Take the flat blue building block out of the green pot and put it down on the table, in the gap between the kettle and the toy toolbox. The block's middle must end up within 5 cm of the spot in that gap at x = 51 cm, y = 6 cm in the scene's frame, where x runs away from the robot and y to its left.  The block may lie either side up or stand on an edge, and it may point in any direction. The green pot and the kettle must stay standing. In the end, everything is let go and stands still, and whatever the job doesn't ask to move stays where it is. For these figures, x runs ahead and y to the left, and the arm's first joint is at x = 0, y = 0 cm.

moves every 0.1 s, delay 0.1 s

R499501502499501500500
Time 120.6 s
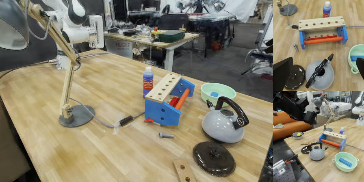C531 R586530357439566544560503580086

R498503508496505500500
R495505516492509500500
R493509525489514500500
R493515532486519499500
R492521538483523499500
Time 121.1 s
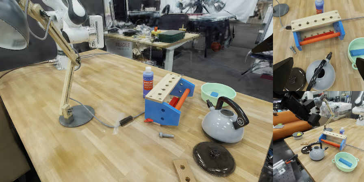C531 R583534367448573545574512566086

R493527544482527499500
R495533547482529498500
R498539549483531498500
R501544549484533498500
R505549547484534498500
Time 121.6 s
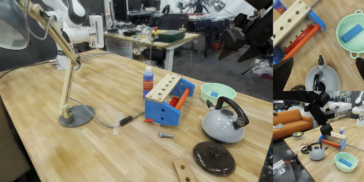C531 R581553390474588540597521515086

R509552544486534497500
R512554540488532496500
R515553535490530496500
R516550529492528497500
R516545522494525497500
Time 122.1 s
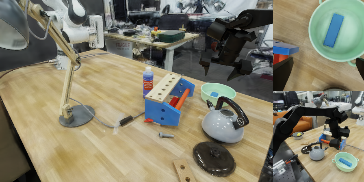C531 R587581409501596528590511459086

R515537517495520497500
R511528511496514497500
R507515507498508498500
R503506503500504500500
hold
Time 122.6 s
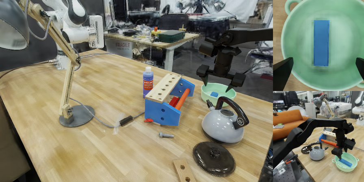C531 R592593414511597522579505439086

hold
hold
hold
hold
R501505502500500500461
R501511505500500500461
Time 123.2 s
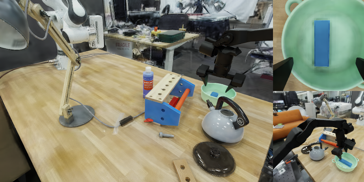C531 R592593414510597523579506439072

R501512505499500500475
R502514504
R501514504500500500510
R500514503
R501513502
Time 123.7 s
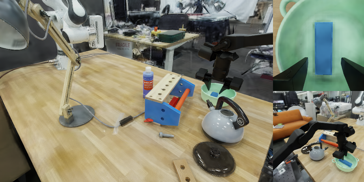C531 R593600416510597522579505439046

R502514502
R502514502
R501513503
R500511502499500499500
R500509501
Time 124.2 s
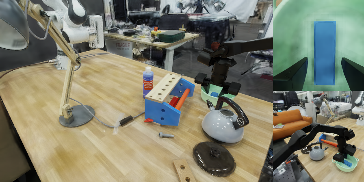C531 R593606417511597522579505439046

R501507501
R501504500
R500504500
R500503500500500500460
R500501500500500500460
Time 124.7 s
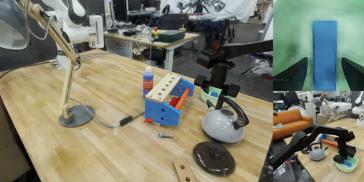C531 R594608418511597521579504439032

R500501499500500500468
R500500500500500500473
R500501500500500500473
R501500500500501500473
R500493500500499500490
R500486500500497500490
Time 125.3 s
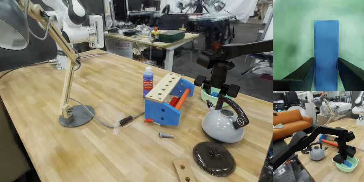C531 R594608417511597521579504439027

R499474499500495500490
R498466497500494500490
R496457492500492500490
R494453487500491500490
R490457477500490500490
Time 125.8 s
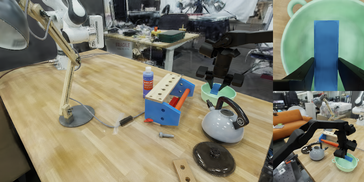C531 R592591415509597522586504449027

R487462471500490501490
R490479480500494501490
R497493493
hold
hold
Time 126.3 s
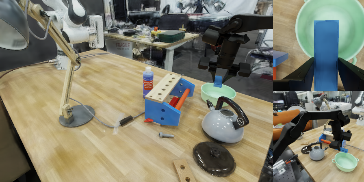C531 R589581407506597523590505456027

hold
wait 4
R492500495501499499490
R471503481501494497490
R448506462502487495490
R431510443504482494490
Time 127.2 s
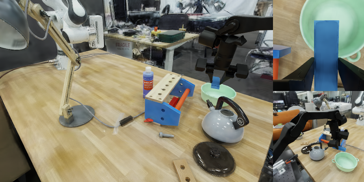C531 R582581402507597525592503462027

R425511428505479494490
R429512421506479494490
R440510422506481495490
R456507434506485496490
R475505458504490498490
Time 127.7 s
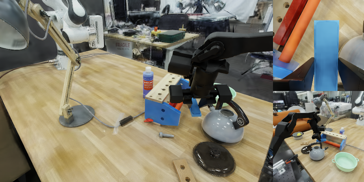C531 R549586365506593536600496495027

R491502484501496499490
hold
R501499502
hold
hold
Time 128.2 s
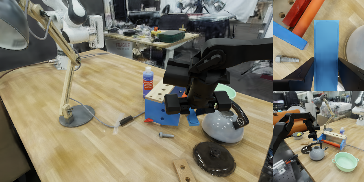C531 R545587358505592538600494500027

hold
hold
R500506500
R501512500
R502516500
R501516500
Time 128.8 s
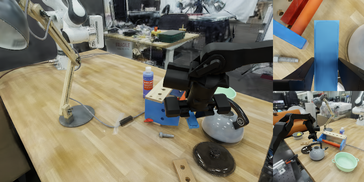C531 R545591358505592538600494501027

R501514501
R501512501
R501511501
R502512501
R501512501
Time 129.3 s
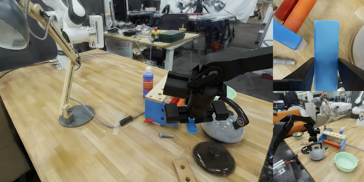C531 R546597358505592538600495501027

R501510500500501499490
R501509500
R501509501
R501508501
R500506500
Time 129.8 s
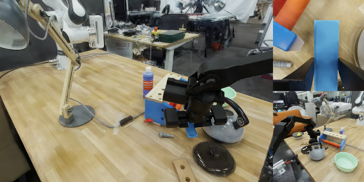C531 R546601358505592538600494500027

R501507500
R501506501
R501506501
R501505501
R501505500
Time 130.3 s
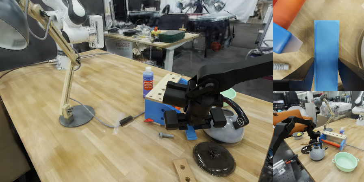C531 R546604359505592538600494500027

R501505501
R501506501
R501505500
R502505500
R501504501
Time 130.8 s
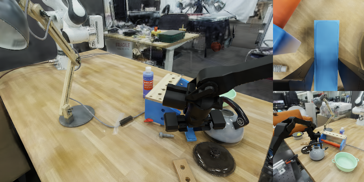C531 R546606359505592538600494500027

R501505501
R501504500
R501502500500500499521
R500500500500500499521
R500499501500500500520
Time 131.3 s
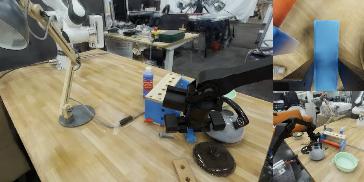C531 R547607359506592538600494500047

hold
hold
hold
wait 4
R500493499
R500485498
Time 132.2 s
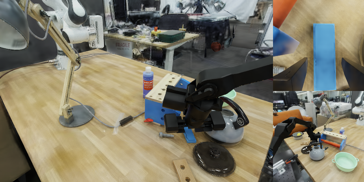C531 R547606359506592538600494500046

R498466497500501502500
R497451495500501503500
R496445495501500504539
R496445496501500504539
R498468497501500502525
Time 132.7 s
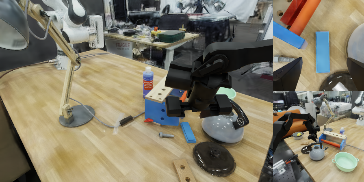C531 R545587357503592539600497499072

R499488499
R500502500
hold
hold
hold
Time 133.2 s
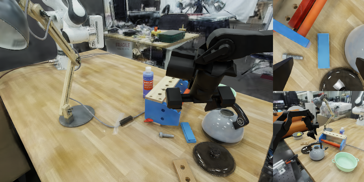C531 R545581357502592539600498500086

hold
hold
hold
hold
hold
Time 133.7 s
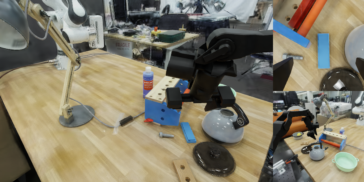C531 R545581357502592539600498499086

hold
hold
hold
hold
hold
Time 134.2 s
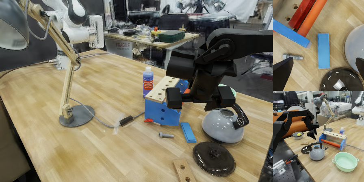C531 R545581357502592539600498499086

done
